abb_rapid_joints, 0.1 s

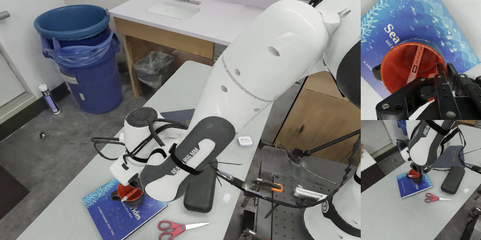R joints 4 27 2 -125 5 158 -109, 582 58 120, 9 3 -100, -93 -34 -10, 5. Camera 370 341 809, 20 -65 -73, -96 -29 0
MoveAbsJ [3.7,27.5,2.1,-124.9,4.9,158.0,-108.8], vmax, fine, tool0;
g_MoveTo 5.4;

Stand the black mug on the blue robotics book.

MoveAbsJ [3.6,28.2,2.1,-124.7,4.9,158.7,-108.9], vmax, fine, tool0;
g_MoveTo 0.5;
